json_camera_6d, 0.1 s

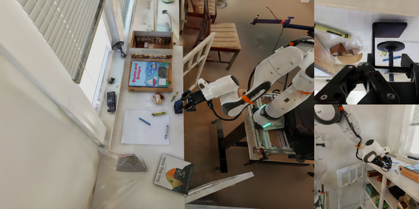R 136 6 1082, -78 38 49, 13 88 -46, 49. Camera 1024, 1 -46 -89
{"arm": {"position": [0.136, 0.006, 1.082], "rotation": [0.606, 0.297, 0.738, 0.135, 0.876, -0.463], "gripper": 0.049}}

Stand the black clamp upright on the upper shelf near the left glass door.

{"arm": {"position": [0.140, -0.007, 1.056], "rotation": [0.611, 0.284, 0.739, 0.138, 0.881, -0.452], "gripper": 0.009}}
